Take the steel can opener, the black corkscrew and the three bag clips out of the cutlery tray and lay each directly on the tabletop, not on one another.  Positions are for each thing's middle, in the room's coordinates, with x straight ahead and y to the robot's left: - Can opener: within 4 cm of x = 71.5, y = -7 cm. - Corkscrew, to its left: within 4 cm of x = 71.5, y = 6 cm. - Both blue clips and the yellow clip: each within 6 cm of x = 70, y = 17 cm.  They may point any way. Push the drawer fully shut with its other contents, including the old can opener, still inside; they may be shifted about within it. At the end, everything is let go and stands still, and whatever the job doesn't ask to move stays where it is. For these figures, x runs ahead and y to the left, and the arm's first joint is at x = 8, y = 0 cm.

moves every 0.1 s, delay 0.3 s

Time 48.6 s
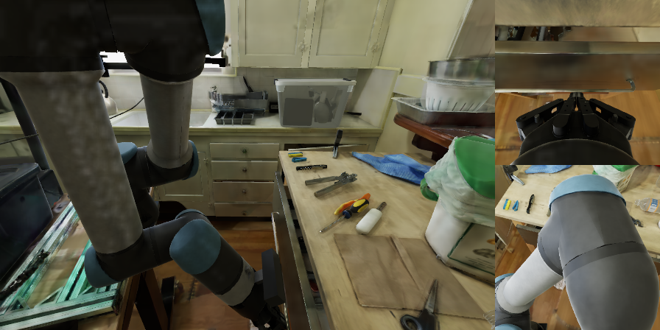C528 R524627309558581500500500400001

R536500501500500492499
R525500501500500495499
R516500501500500497499
R509500501
R505500501
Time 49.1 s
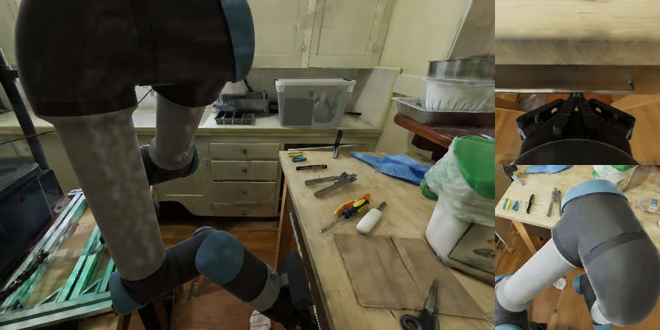C528 R540627309568574500501500400001

R503500501
R502500501
R502500501
hold
hold
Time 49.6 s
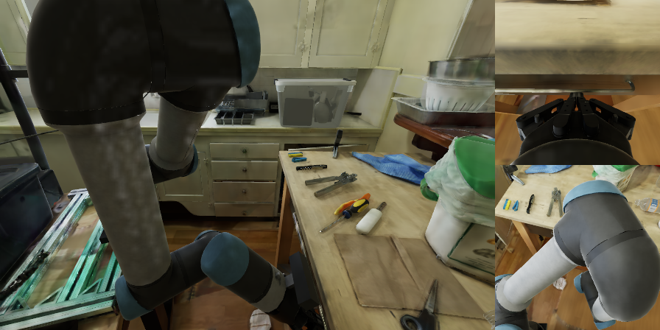C528 R542628309569572500501500400001

hold
hold
hold
R500499500
R501499500
R502499500
R502499500
R503499500
R500500500
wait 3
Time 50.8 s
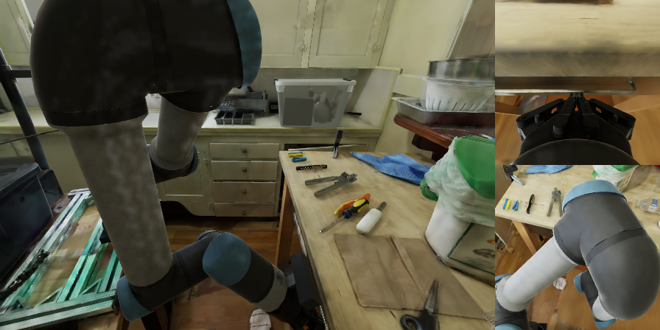C528 R543628310569572500501500400001

R491497500
R483494500
R471489500500500501499
R461484499500500502499
R452476498500500507540
R445469498500500511540
R441462499500500516540
R439458500500500520540
R446462500500500518540
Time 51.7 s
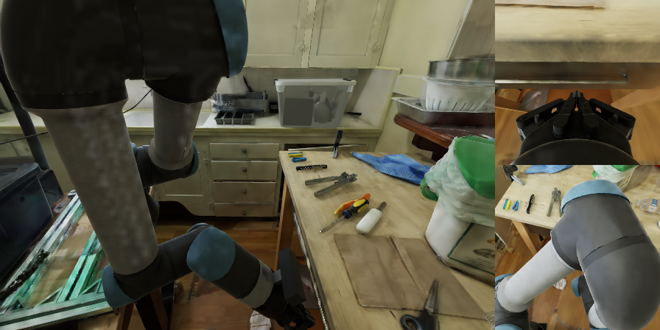C528 R535624310568574501501500400001

R454467501500500516540
R468478501500500511540
R479486501500500507540
R487493501500500504531
R492497500500500503518
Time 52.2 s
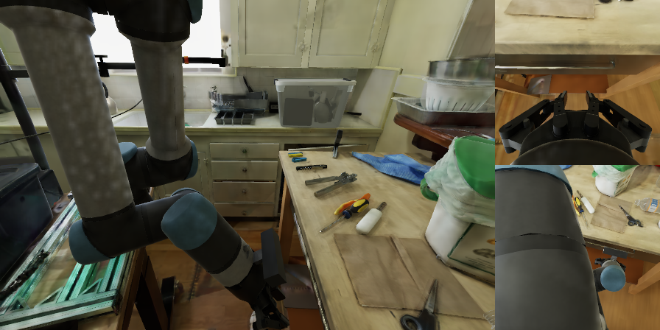C528 R519613309554584501501500400047

R495499500499500502505
R496499500
R497499500
hold
hold
